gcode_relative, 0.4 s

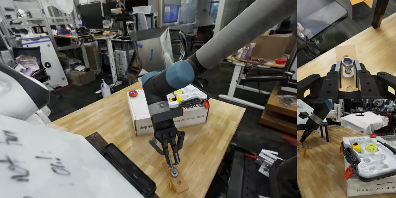R 377 149 140, -52 41 -75, 64 77 -2, 16. Camera 265 450 559, 48 -72 -50, -85 -53 -4

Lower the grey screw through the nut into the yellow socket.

G91 G1 X-0.7 Y0.1 Z-3.8 A0.0 B0.0 C0.0 S0.0
